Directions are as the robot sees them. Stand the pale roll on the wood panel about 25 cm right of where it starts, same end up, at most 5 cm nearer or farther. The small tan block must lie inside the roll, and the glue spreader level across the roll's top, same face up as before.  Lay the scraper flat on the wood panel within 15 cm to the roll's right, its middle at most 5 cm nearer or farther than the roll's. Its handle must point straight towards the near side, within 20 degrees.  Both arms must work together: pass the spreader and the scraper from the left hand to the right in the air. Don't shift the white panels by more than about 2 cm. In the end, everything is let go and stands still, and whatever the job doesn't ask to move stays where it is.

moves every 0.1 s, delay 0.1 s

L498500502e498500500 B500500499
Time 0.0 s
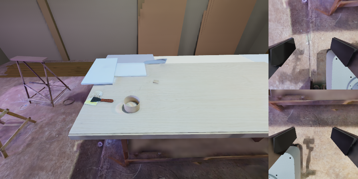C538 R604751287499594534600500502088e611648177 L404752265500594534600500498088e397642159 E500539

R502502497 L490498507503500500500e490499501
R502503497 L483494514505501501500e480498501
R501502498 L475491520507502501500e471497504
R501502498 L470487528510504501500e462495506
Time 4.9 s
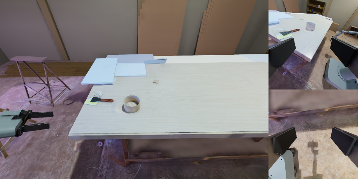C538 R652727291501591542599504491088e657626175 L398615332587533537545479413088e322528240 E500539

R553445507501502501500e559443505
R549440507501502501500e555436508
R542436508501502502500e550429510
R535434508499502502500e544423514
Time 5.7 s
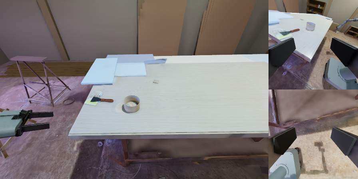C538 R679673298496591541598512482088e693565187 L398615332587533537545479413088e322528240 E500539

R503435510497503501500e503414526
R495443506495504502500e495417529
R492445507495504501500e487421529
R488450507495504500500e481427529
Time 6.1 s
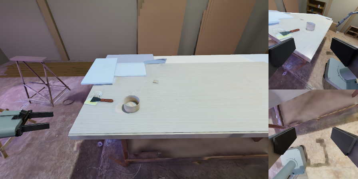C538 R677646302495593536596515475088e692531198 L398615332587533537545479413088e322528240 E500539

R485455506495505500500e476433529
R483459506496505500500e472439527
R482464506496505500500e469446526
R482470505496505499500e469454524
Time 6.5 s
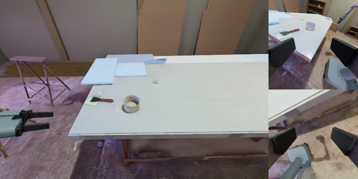C538 R669629304497595530593514466088e681505209 L398615332587533537545479413088e322528240 E500539

R483475504496505499500e469461522
R484480504497505499500e471467519
R486484503498504499500e475474515
R489487502498503499500e479480512
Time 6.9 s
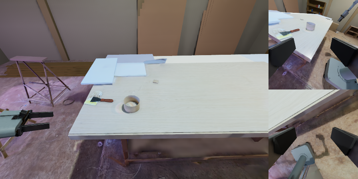C538 R662619306500597526590511458088e670490217 L398615332587533537545479413088e322528240 E500539

R493491502e485487509
R496496501e491493505
Re497498503
hold
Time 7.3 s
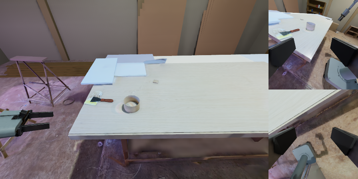C538 R660617306501597525589511457088e665485220 L398615332587533537545479413088e322528240 E500539

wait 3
B505500500
B510499500
B515499500
B518498500
B519498500
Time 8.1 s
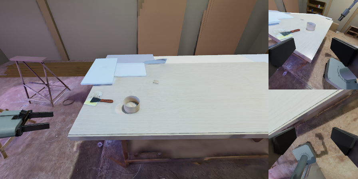C537 R656613309501597525589511456088e660481222 L394611336587533537545479413088e317524244 E500539

B519498500
B519497500
B519497500
B520497500
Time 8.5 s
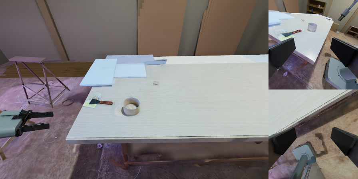C537 R657614306501597525589511456088e661483220 L395612334587533537545479413088e319526242 E500539

B520497500
B520497500
B520497500
B519498500
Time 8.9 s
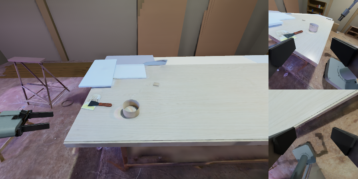C537 R661611309501597525589511457088e665479223 L399608335587533537545479413088e322522243 E500539

B519498500
B519498500
B519497500
B519497500
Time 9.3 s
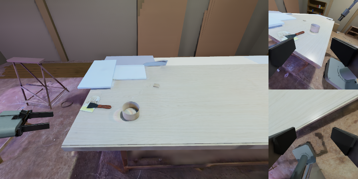C537 R654608308501597525590511457088e658477221 L391606333587533538545479413088e315519241 E500539

B519497500
B519497500
B520497500
B520497500
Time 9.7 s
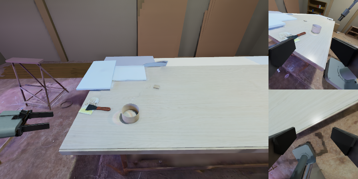C538 R656613306501597525589511455088e660482220 L394611336587533536544479413088e317525245 E500539

B520497500
B519497500
B519497500
B519498500
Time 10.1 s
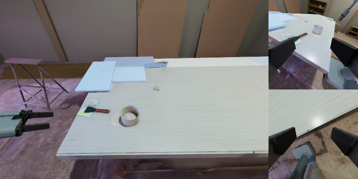C537 R658611309501597525589511456088e662480222 L396609335587533537545479413088e319523243 E500539

B519498500
B519498500
B519497500
B519497500
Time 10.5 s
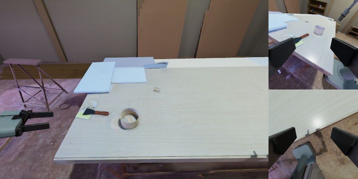C537 R658612308501597525589511456088e662480222 L396609335587533537545479413088e319523243 E500539

B520497500
B520497500
B520497500
B519497500
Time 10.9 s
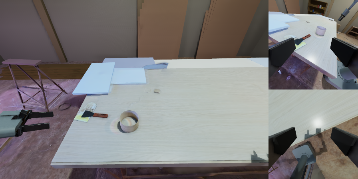C537 R657611306501597525589511456088e661480220 L395609335587533537544479413088e318523243 E500539

B519497500
B519497500
B519497500
B519497500
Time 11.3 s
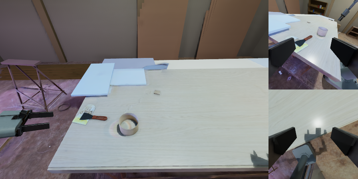C538 R653611312500597525590511457088e658480226 L390609337587533538546479413088e315523244 E500539

B519498500
B519498500
B520498500
B520497500
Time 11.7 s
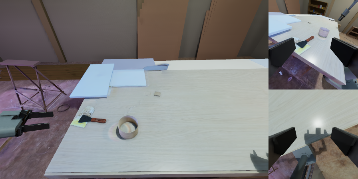C537 R653617306501597525589511456088e657485219 L391615335587533536544479413088e314528243 E500539

B520497500
B520497500
B514498500
B509498500
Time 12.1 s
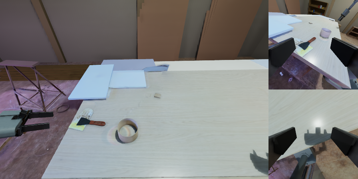C538 R653613304501597525589511456088e657482217 L391611332587533537544479413088e314524240 E500539

B505499500
hold
hold
hold
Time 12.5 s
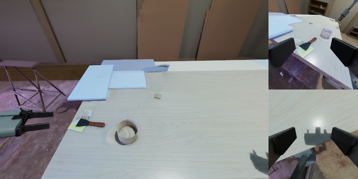C537 R657612306501597525589511456088e659480221 L394609335587533537544479413088e318523243 E500539

hold
R502498505499500499500e497499506
R507493518500499494500e491496517
R510487538501498488500e483494531
R508482558502496484500e474494546
R499479577504493482500e466498559
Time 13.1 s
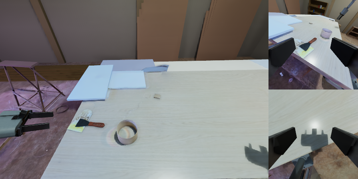C537 R660606321515595526591497458088e652479234 L395609335587533536544479413088e318523243 E500539

R483480593505492481500e459505569
R460485605507491481500e451515578
R433495611510490484500e444527581
R407508608511491489500e440540579
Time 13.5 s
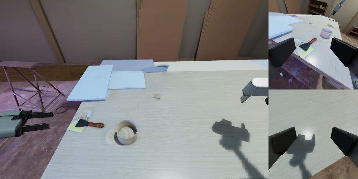C537 R645599366537584540591476467088e633486263 L394609335587533537544479413088e318523243 E500539

R386521598512491494500e436552574
R372534582512493500500e435561564
R368544561511496504500e435568553
R373549540510498507500e439569539
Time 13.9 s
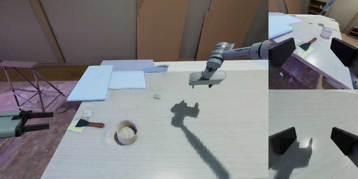C537 R594610403535573559593479471088e606508290 L394609335587533537545479413088e318523243 E500538

R386550522508500510500e444567526
R405547509505502511500e451559516
R425542499503504509500e459551508
R447532495502504507500e469538503
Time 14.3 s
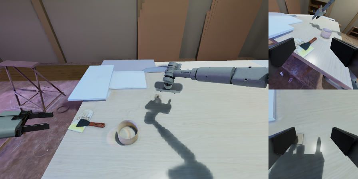C537 R552629409526571565594496467088e587531299 L394609335587533537545479413088e318523243 E500538

R470520495500502504500e483521501
R490508498e494508500
R498502499
hold
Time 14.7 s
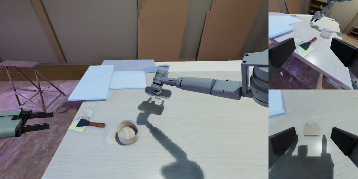C537 R544634407525572565594499465088e580540300 L394609335587533537544479413088e318523243 E500538

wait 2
R502502505502500500500
R502503509
R502504510502500499492
R502504510503500499492
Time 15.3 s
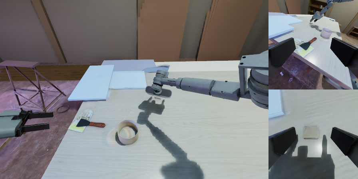C537 R545634411526570567594499465083e579542300 L394609335587533537544479413088e318523243 E500538

R502506509503500499493
R502506509503500499495
R501507507502500499494e500515500
R501508506502499499495e501516500
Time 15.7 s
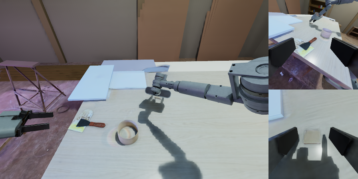C537 R545636415526566570594499466075e577546300 L394609335587533537544479413088e318523243 E500538

R499506503
R501507502501500500495
R500508502502500500495
R501507501
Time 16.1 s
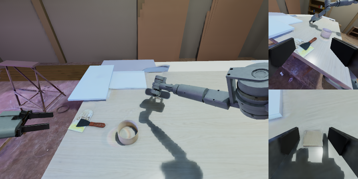C537 R546640416526565572594500466071e577550300 L394609335587533537544479413088e318523243 E500538

R500504500501500499495
R500503500500500500495
R500503500500500500460
R501501500500500500460e503505500
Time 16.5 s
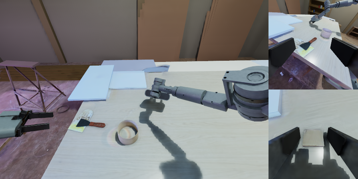C537 R546641416526564573594500466050e576552300 L394609335587533537544479413088e318523243 E500538

R500501500500500500460
R500501500500501500460
R500500499500500500460
R500500499500500500460
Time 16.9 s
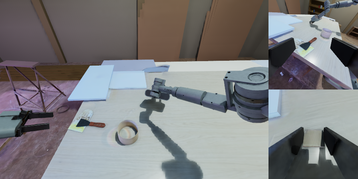C537 R546641416527564572594499466047e577552300 L394609335587533537544479413088e318523243 E500538

R501497500
R500495500
R500492500
R500490500
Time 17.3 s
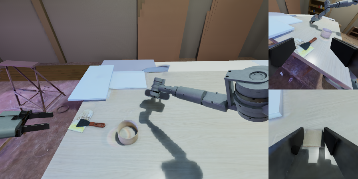C537 R545639416527564572594500466047e577551300 L394609335587533537544479413088e318523243 E500538

R500490500
R500491500
R500491500e507499501
R501490500e508499501
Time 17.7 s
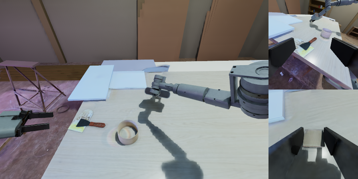C537 R545635416527564572594499466047e578549300 L394609335587533537544479413088e318523243 E500538

R500495500
hold
hold
hold
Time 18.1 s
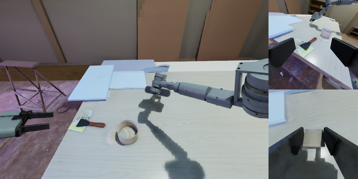C537 R545634416526564572594500466047e580548300 L394609335587533537544479413088e318523243 E500538

R501499501500499500490e503499500
R503497502501497499490e508497501
R507495504502495497490e514494502
R509494504503492496490e521491502
R511492503504489496490e529488502
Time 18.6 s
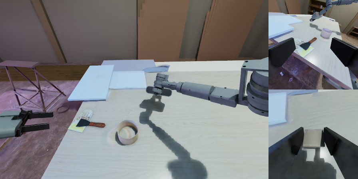C537 R547632417523561576596497474047e586546301 L394609335587533537544479413088e318523243 E500538

R513492500504487495490e534485501
R514494495504485494490e538483499
R513496488503484495490e541482497
R513499480501483495490e544481494
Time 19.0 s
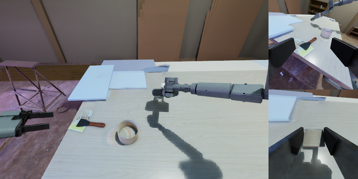C537 R552630415508555583599490496047e601539300 L394609335587533537544479413088e318523243 E500539

R512502471500482496490e546481491
R510504461499481497490e548480488
R508507452498480498490e547481485
R505508444497481499490e546483482
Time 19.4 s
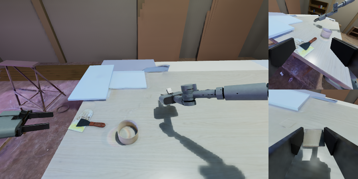C537 R554632398486556581595486527047e621531295 L394609335587533537544479413088e318523243 E500539

R504508436496482500490e545484480
R501508431495482501490e542485478
R500507429495483501490e539487477
R497504429495484503490e535490477
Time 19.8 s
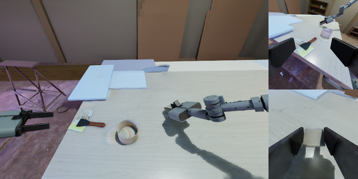C537 R554635368464561570584490553047e638525287 L394609335587533537544479413088e318523243 E500539

R496502432495486503490e530491478
R496500439496489503490e525493481
R496499450496491503490e520496484
R497499463497493502490e515497488
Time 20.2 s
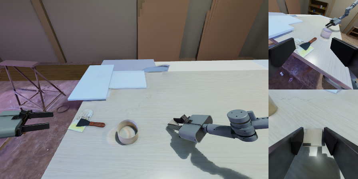C537 R552636341448564557573498569047e649522279 L394609335587533537544479413088e318523243 E500539

R498498480499496501490e508498493
R499499492e503499498
hold
hold
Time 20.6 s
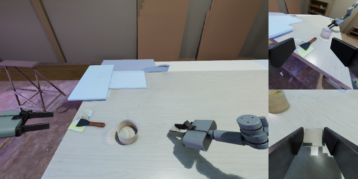C537 R551635336446564554570499571047e652521277 L394609335587533537544479413088e318523243 E500539

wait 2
R500504501
R501507501
R501508500
R501508501
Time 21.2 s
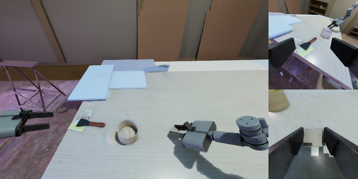C537 R551638335445564554570500571047e653523277 L394609335587533537544479413088e318523243 E500539

R500508500
R500507500
R500505500
R500504500
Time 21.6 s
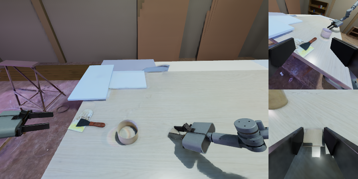C537 R551640335445564554570500571047e653526278 L394609335587533537544479413088e318523243 E500539

R500502500500500500519
R500501500500500500519
R500500500500500500513
hold
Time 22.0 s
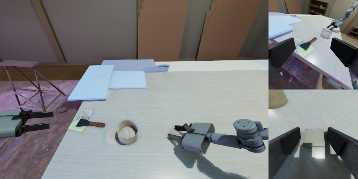C537 R551641335445564554570500571066e653526278 L394609335587533537544479413088e318523243 E500539

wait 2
R500495500500500500504
R500490500
R500488501
R500488500
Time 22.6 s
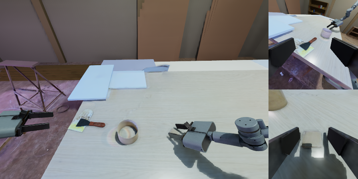C537 R552637337446564555571499571069e653523277 L394609335587533537544479413088e318523243 E500539

R500488500500500500506
R500489500500500500506
R500494501
hold
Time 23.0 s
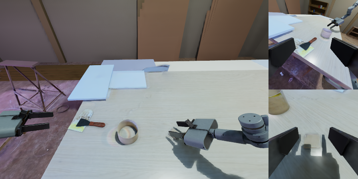C537 R552633337446564555571499571075e652519276 L394609335587533537544479413088e318523243 E500539

hold
hold
R499498504501501500500e499501502
R494493518503503499500e494503506
R488487535506505498500e487506512
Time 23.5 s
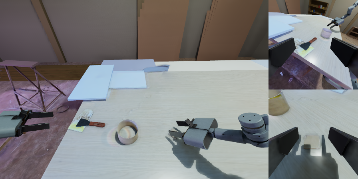C537 R551632339447563557572497569075e650520278 L394609335587533537544479413088e318523243 E500539

R482481548509508498500e481510518
R478477555509511498500e475513522
R474474556507513497500e469516524
R471475550504514496500e465519525
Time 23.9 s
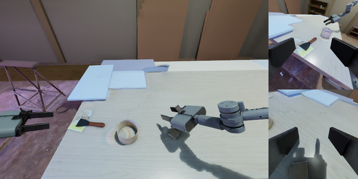C537 R543622363461557573582485555075e640525285 L394609335587533537544479413088e318523243 E500539

R470480540501515496500e461522525
R469487527496515496500e457525524
R466495511489514495500e455526521
R464501494484512495500e454527518
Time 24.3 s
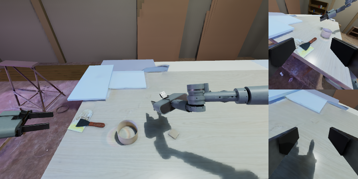C537 R532616376485564575591480535075e623535295 L394609335587533537544479413088e318523243 E500539

R461507476480508497500e454527515
R460511462475505497500e456527511
R460509453474502498500e457525508
R460507445474498499500e461522505
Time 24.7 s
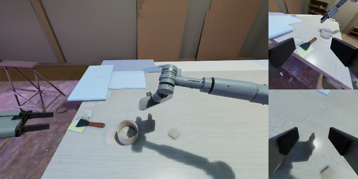C537 R516620361496587549593486533075e605546300 L394609335587533537544479413088e318523243 E500538

R464503446476495500500e467519502
R470499453479495501500e473515501
R479498464484496501500e480511500
R488498480491497501500e489506500
